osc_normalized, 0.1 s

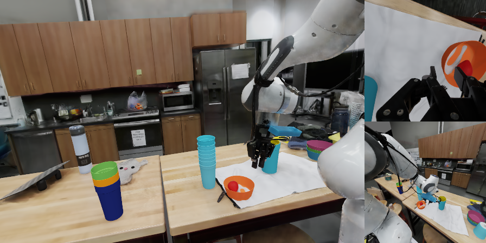R 373 5 111, -6 23 -97, -18 96 23, 36. Camera -215 454 491, 94 -24 -24, -27 -96 -9

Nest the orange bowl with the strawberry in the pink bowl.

[0.007, 0.019, -0.010, 0.008, 0.000, 0.002, 0.19]
